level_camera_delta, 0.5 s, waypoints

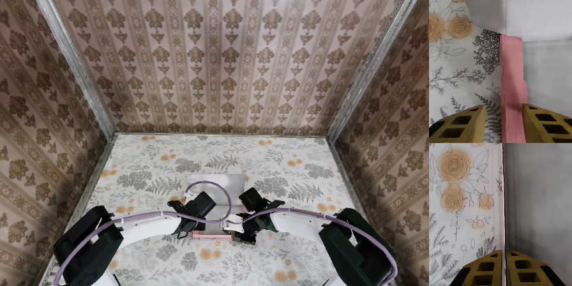R 72 831 301, -49 87 0, 2 1 100, 1. L -81 819 357, 0 90 43, 100 1 -3, 30. Camera 856, 0 74 67, 100 0 0

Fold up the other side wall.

R500500500500500500499 L498511499500500499501
